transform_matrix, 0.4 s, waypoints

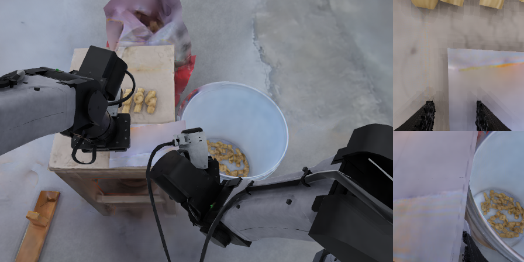R 275 -48 -18, 71 5 -70, 8 -100 0, 9. L 325 107 15, 21 -2 -98, -7 -100 0, 36. Camera 54 0 553, 46 -12 -88, -13 -99 7
right matrix: 0.702 0.076 0.708 0.275 0.054 -0.997 0.054 -0.048 0.710 0.000 -0.704 -0.018; gripper: 0.009
left matrix: 0.975 -0.074 0.209 0.325 -0.072 -0.997 -0.016 0.107 0.210 0.001 -0.978 0.015; gripper: 0.036

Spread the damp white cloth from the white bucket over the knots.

right matrix: 0.703 0.076 0.707 0.275 0.054 -0.997 0.053 -0.048 0.709 0.002 -0.705 -0.018; gripper: 0.000
left matrix: 0.975 -0.073 0.208 0.322 -0.073 -0.997 -0.005 0.109 0.208 -0.011 -0.978 0.012; gripper: 0.000
